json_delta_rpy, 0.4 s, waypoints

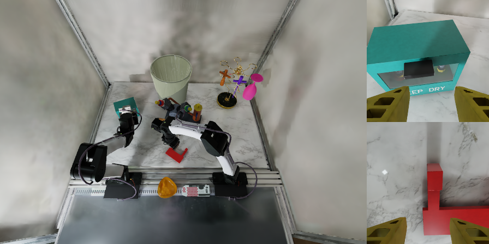R 197 42 52, -1 -2 -100, -59 -81 2, 39. L 372 311 132, 89 25 -37, 26 -97 -2, 41. Camera -172 -11 952, 51 -2 -86, 0 -100 2

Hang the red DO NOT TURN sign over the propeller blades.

{"right": {"position": {"x": 0.8, "y": -8.2, "z": -30.4}, "rotation": {"roll": 4.5, "pitch": 3.0, "yaw": 1.0}, "grip": 0.43}, "left": {"position": {"x": -38.0, "y": -39.8, "z": 24.0}, "rotation": {"roll": 0.6, "pitch": 12.7, "yaw": -31.5}, "grip": 0.38}}
